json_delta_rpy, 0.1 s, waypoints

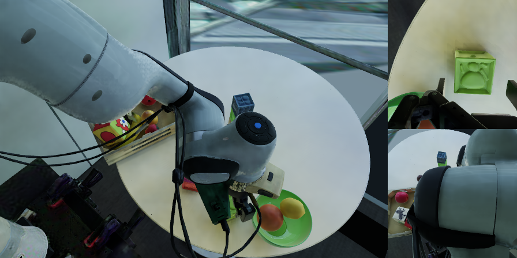R 453 -363 75, 0 -1 -100, 48 87 -1, 78. Camera 191 -442 758, 46 37 -81, 63 -77 0

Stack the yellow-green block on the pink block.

{"arm": {"position": {"x": -0.5, "y": 0.0, "z": -1.6}, "rotation": {"roll": 0.1, "pitch": -0.3, "yaw": 0.1}}}
